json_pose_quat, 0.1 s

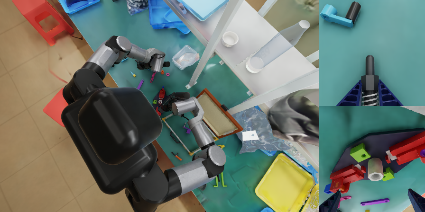R 285 81 84, -9 40 -91, -98 -22 0, 87. L 328 454 17, -20 67 -71, 96 29 0, 22. Camera 118 -109 1044, 13 19 -97, 81 -58 0
{"right": {"position": [0.285, 0.081, 0.084], "rotation": [0.129, -0.763, 0.612, 0.164], "gripper": 0.087}, "left": {"position": [0.328, 0.454, 0.017], "rotation": [0.305, -0.553, -0.742, -0.226], "gripper": 0.022}}

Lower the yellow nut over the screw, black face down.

{"right": {"position": [0.313, 0.025, 0.084], "rotation": [0.122, -0.734, 0.647, 0.166], "gripper": 0.088}, "left": {"gripper": 0.000}}
